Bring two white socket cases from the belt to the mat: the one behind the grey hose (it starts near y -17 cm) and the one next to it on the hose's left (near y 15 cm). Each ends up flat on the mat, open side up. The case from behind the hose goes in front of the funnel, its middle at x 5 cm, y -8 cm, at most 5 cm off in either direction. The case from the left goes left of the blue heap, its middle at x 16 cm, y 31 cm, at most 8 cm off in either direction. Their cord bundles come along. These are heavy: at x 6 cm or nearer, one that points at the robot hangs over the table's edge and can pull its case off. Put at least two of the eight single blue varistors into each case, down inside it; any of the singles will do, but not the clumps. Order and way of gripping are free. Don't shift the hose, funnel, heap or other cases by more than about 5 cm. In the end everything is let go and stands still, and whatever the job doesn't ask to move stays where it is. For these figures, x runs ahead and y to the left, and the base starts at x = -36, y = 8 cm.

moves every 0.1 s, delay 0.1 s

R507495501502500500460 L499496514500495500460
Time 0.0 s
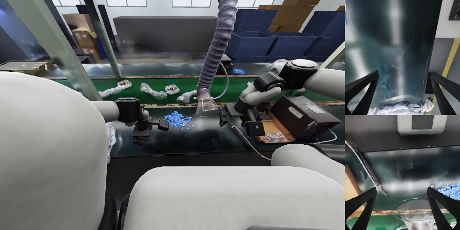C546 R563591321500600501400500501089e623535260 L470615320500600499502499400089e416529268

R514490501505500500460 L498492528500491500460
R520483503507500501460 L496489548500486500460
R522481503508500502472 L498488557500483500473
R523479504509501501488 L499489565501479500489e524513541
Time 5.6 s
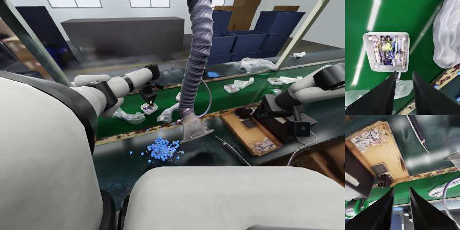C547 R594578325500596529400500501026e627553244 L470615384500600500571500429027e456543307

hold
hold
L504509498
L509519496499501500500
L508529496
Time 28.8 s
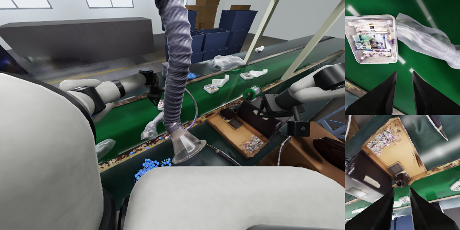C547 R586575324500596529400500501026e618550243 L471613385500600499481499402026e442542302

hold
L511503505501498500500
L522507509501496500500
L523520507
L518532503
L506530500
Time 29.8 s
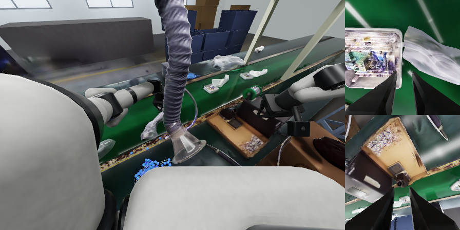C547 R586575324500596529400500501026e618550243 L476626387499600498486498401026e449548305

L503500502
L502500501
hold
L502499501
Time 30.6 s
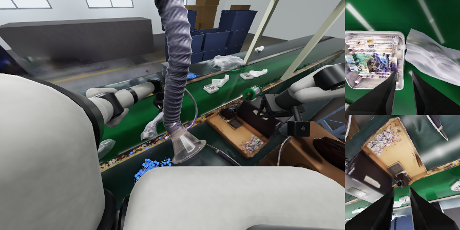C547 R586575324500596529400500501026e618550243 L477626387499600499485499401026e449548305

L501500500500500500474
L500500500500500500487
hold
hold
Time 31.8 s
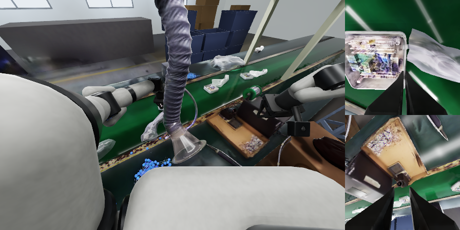C547 R586575324500596529400500501026e618550243 L478618386500600498484498401002e447544304

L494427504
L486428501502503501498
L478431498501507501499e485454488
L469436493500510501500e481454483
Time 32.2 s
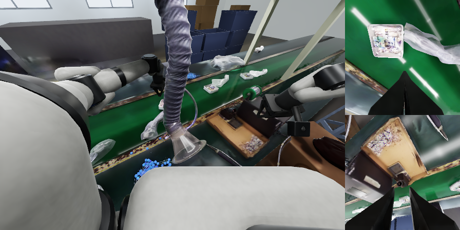C547 R586575324500596529400500501026e618550243 L476592386501600499478499402000e440531301

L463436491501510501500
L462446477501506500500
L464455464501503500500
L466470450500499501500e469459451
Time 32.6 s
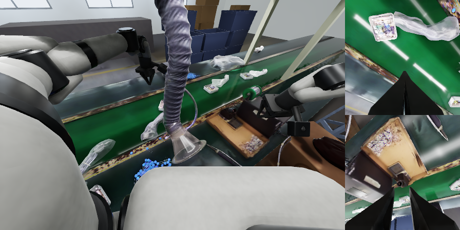C546 R591578325500596529400500502026e623553243 L469575379501600500466500406000e436519292

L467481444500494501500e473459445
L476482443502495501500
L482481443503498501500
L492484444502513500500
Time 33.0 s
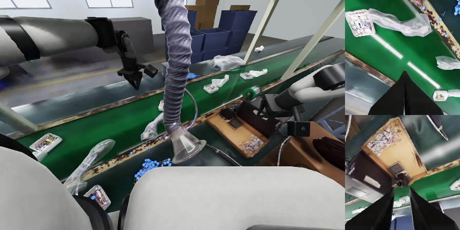C546 R591578325500596529400500502026e623553243 L461571358499600498468498405000e427508275

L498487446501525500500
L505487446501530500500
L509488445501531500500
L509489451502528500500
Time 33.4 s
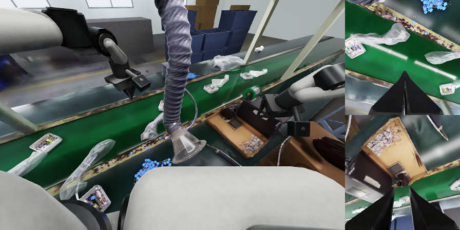C546 R591578325500596529400500502026e623553243 L462567335499600498436498423000e422503256

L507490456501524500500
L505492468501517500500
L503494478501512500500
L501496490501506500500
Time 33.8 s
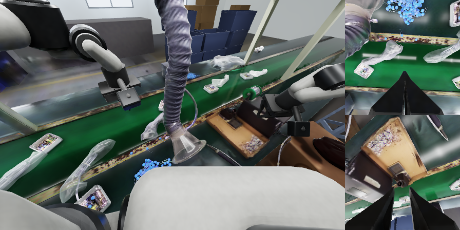C546 R591578325500596529400500502026e623553243 L466564318499600499414499449000e421501244

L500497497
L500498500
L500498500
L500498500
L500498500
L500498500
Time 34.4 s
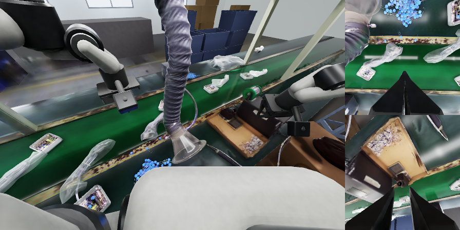C546 R591578325500596529400500502026e623553243 L465564317499600499413499450000e421501242

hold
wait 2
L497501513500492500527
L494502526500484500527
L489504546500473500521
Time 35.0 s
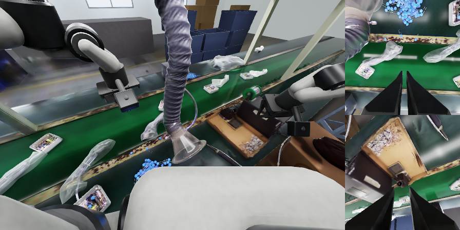C546 R591578325500596529400500502026e623553243 L464564322499600500419499441024e422501246

L487507556500467500500
L488509561499464499500
L492510561499464499500
L501510562499474499500
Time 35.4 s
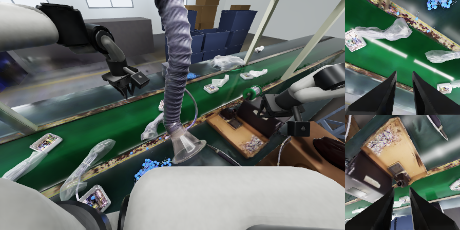C546 R591578325500596529400500502026e623553243 L458566343498600502452501412027e423503259

L510511560498485499500
L521512558498498499500
L528514557498506499500
L536525548498507499500e535521552
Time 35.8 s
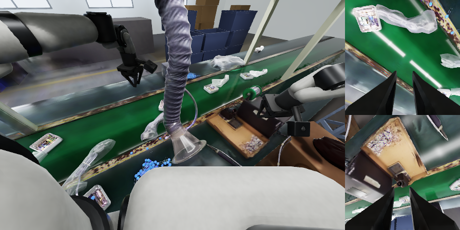C546 R591578325500596529400500502026e623553243 L463569371499600502467502406027e431511283

L540536540497503499500e539521546
L541547525498497500500
L540552515500491499500
L532560506499488499500
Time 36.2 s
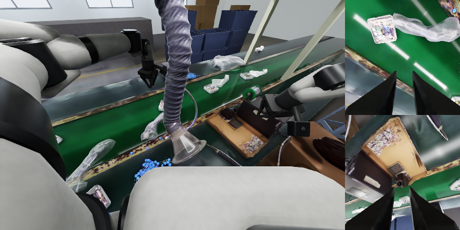C546 R591578325500596529400500502026e623553243 L476583383499600501468501405027e442519298

L523565504498488499500
L514561501498493500500
L508555499
L504540499
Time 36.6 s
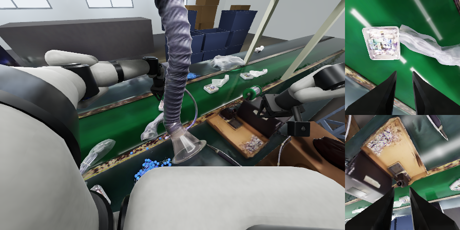C546 R591578325500596529400500502026e623553243 L485609385499600500479500402027e449531304

L500530499
L499515499
L500506499
hold
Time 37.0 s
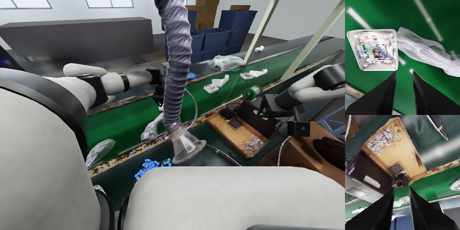C546 R591578325500596529400500502026e623553243 L485616384499600499480499402027e451536305

hold
hold
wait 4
L501507507500499500500
L502515514500498499500
